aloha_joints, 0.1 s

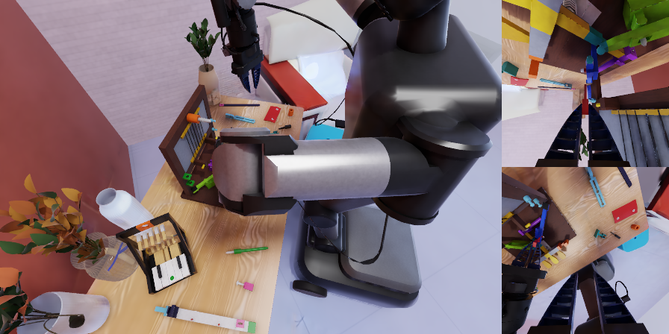R joints -112 -65 93 -90 -118 88 -10, 365 -190 334, -14 -4 -99, -53 -84 11, 26. L joints -94 40 -115 -99 178 -23 -12, 444 -61 154, 45 -58 -68, 81 58 4, 10. Camera 220 458 796, 13 -55 -83, -97 -22 -1
[-1.640, 0.700, -2.009, -1.735, 3.110, -0.394, -0.218, 0.09, -1.960, -1.131, 1.628, -1.575, -2.068, 1.544, -0.177, 0.26]

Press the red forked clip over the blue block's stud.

[-1.653, 0.678, -2.037, -1.711, 3.073, -0.380, -0.302, 0.00, -1.960, -1.131, 1.628, -1.575, -2.068, 1.544, -0.177, 0.26]
